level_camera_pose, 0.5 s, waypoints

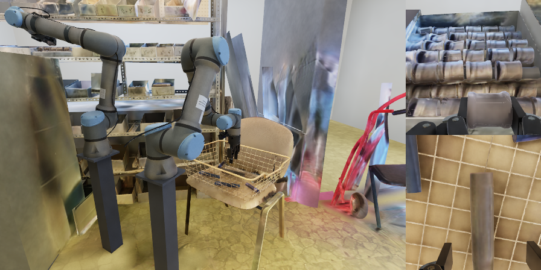R 188 545 1229, 1 100 -1, 52 0 85, 69. L -995 -168 1529, -10 35 93, 99 1 10, 39. Camera 647, 0 29 96, 100 0 0
R547636557501600499552500585069 L251458632490535593599501510039

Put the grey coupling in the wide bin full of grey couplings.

R547655557501600499551500586057 L250463650492543590600500509000
